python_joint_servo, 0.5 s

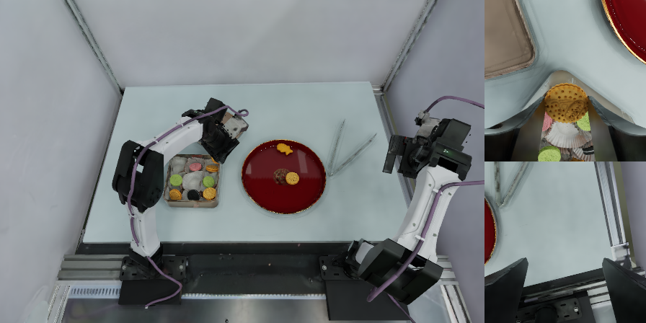R joints -33 65 69 -61 -10 -15, 225 -425 229, 55 -15 -82, -26 -97 0, 85. L joints -27 113 87 -45 8 25, 372 113 82, 23 -27 -93, -80 -61 -1, 47. Camera -175 0 967, 51 3 -86, 1 -100 -3
right.servo_j([-0.573, 1.130, 1.209, -1.066, -0.172, -0.255])
right.gripper.move(0.085)
left.servo_j([-0.467, 1.972, 1.510, -0.783, 0.147, 0.445])
left.gripper.move(0.047)

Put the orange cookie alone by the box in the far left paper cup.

left.servo_j([-0.296, 1.878, 1.461, -0.984, 0.365, 1.116])
left.gripper.move(0.036)
